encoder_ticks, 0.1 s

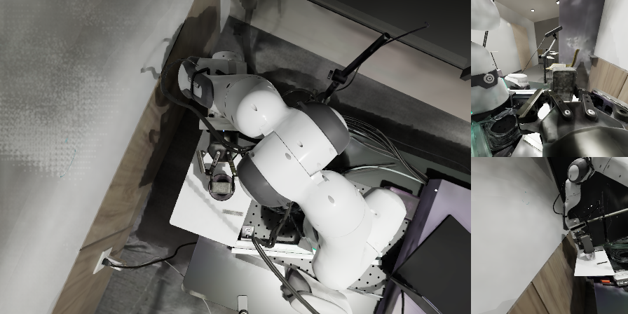R joints -18 34 -14 -124 43 73 11, 326 11 180, -34 94 -7, 94 34 -2, 50. Camera 305 -14 1545, 1 -4 -100, -93 -37 0
1842,2440,1891,637,2534,2875,2174,50

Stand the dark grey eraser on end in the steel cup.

1838,2483,1902,670,2538,2881,2154,10
